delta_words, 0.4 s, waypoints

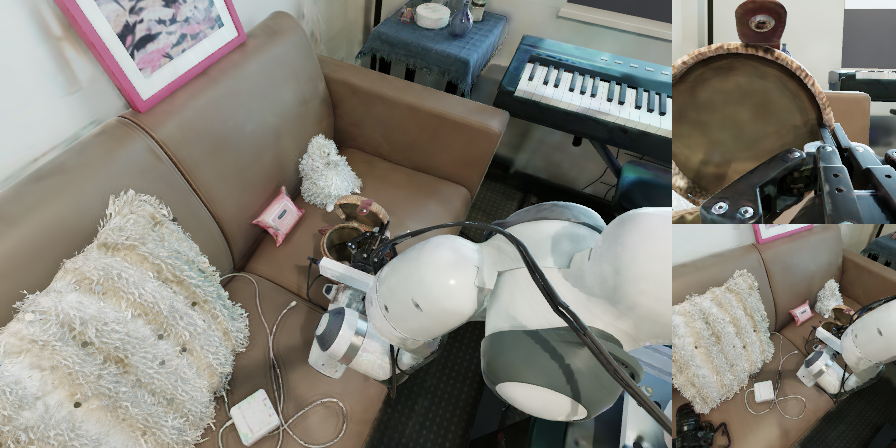R 114 688 506, 40 -25 88, 91 -2 -42, 6. Camera 862, 0 80 60, 100 0 0

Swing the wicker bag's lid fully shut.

R right 2 up 1 near 3 tipaway 1 tipright 1 close 6
